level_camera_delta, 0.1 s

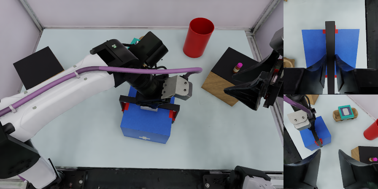R 218 372 218, -75 38 55, 59 0 81, 45. L 38 514 231, 55 83 -10, -19 1 -98, 20. Camera 707, -1 89 45, 100 1 0

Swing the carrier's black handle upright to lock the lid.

R500500500500500500501 L501502499500500500498
